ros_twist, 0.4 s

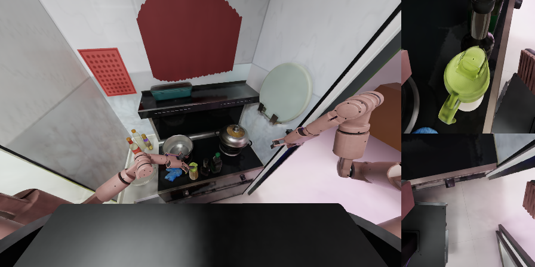R 436 -438 397, 30 0 -95, 4 -100 1, 81. L 440 67 230, 34 -62 -71, -88 -48 0, 80. Base. Camera 59 -1 904, 69 0 -72, 0 -100 0

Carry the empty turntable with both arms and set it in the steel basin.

right_twist: {linear: {x: 0.000, y: 0.000, z: 0.000}, angular: {x: 0.00, y: 0.00, z: 0.00}}
right_gripper: {position: 0.081}
left_twist: {linear: {x: 0.000, y: 0.000, z: 0.000}, angular: {x: 0.00, y: 0.00, z: 0.00}}
left_gripper: {position: 0.081}
cmd_vel: {linear: {x: 0.000, y: 0.000}, angular: {z: 0.026}}
